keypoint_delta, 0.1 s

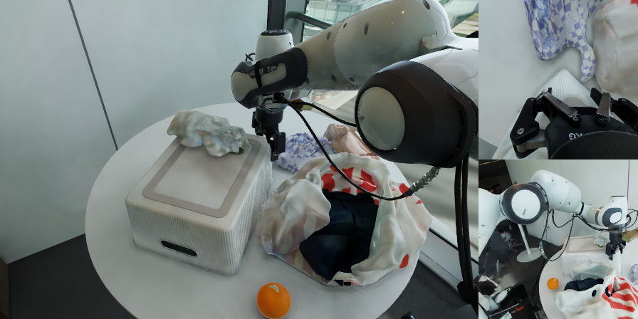R 81 585 732, 0 100 -1, 41 -1 -91, 88. Camera 706, 0 64 77, 100 0 0

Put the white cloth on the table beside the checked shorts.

R450498463500499498497501507
